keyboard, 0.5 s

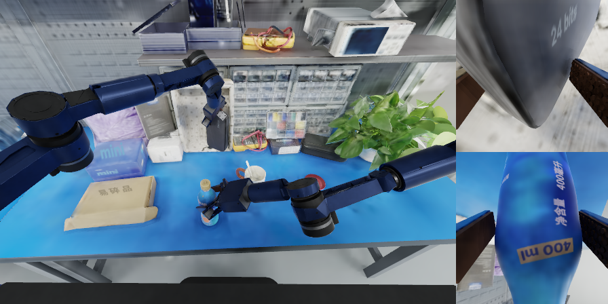R -74 522 337, -69 64 33, -43 0 -90, 72. L -63 455 725, -7 73 68, -60 51 -61, 72. Base. Camera 644, 0 68 73, 100 0 0

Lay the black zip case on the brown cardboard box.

R> x16 L> x14
